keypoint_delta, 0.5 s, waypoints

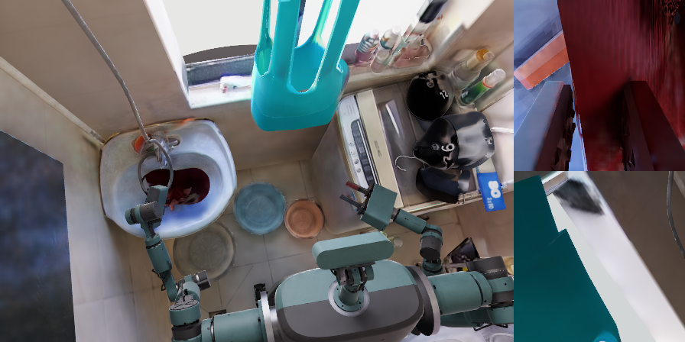R 284 1124 216, -87 8 48, -44 -56 -70, 59. L -355 1397 222, 14 94 31, 24 -33 91, 13. Camera 2127, 0 97 24, 100 0 0

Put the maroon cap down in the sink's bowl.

R500500500502502503498497497 L499505504497504489503496513
